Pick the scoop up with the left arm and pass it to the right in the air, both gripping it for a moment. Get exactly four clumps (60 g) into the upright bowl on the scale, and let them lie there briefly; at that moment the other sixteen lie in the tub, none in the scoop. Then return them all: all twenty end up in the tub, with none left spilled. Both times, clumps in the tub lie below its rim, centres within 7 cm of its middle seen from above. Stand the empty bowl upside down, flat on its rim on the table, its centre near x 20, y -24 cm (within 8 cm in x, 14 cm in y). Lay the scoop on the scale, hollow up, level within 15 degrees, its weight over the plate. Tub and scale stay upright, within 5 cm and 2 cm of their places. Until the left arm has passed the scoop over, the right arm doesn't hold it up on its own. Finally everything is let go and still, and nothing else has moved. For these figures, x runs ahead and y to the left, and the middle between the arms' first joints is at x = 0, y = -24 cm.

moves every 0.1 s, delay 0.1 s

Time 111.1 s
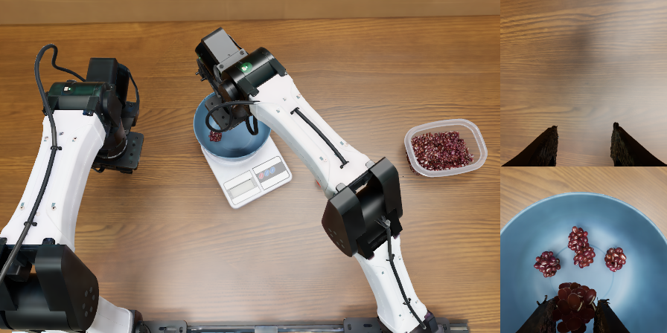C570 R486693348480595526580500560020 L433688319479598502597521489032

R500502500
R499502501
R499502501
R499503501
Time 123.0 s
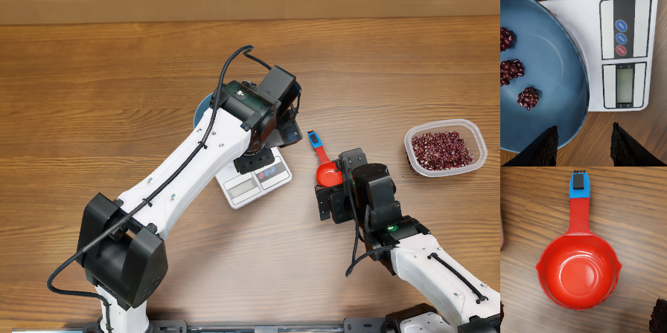C570 R542716317480577561596501530088 L495693327493598518538520409032

R492514520501501499500 L503528504
R492508524 L498525503
R492506525503501501500 L492527500499498502500
R495501519 L489532498497498504500
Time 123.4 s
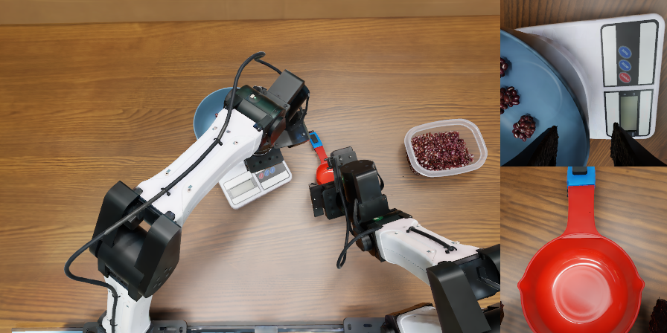C570 R541724321481578560596500529088 L499700330495598520537521409032

R497496514 L487533497497498504500
R497491512503500501500 L488525496497498504500
R497490512503500501500 L487516494497498504500
R497491512503500501500 L488509496498498503500
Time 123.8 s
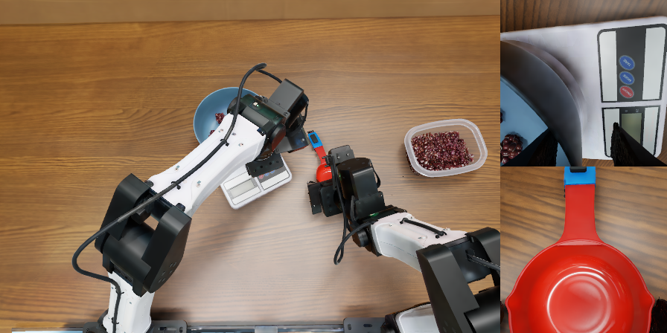C570 R540726322482579559596501529088 L500707330494598520537520409032

R497491511503500501500 L488507496498498503500
R498494508502500501460 L488507496498498503500
R500497505501500500460 L488507496498498503500
R500498503501500500460 L490505497499499503500
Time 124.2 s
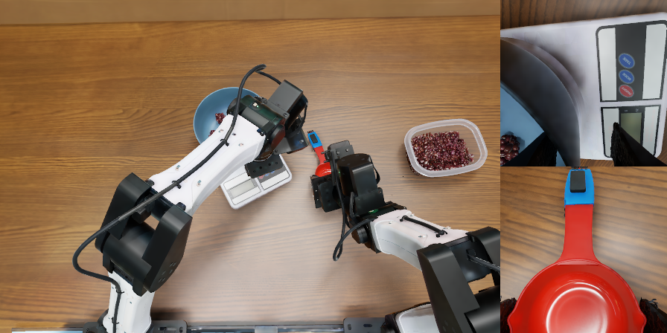C570 R540724324481577561596501529068 L499708330494598519537520409032

R500499501500500500460 L493502499
R500499500500500500460 L497500499
R500499500500500500460
L500498501500500500468
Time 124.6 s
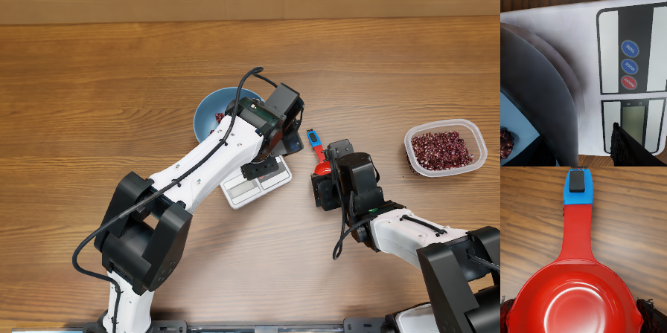C570 R539723325481577561596501529064 L497710329491598518537520409032

L500498501500500499468
L501498500500500499490
L502498500
L502498500
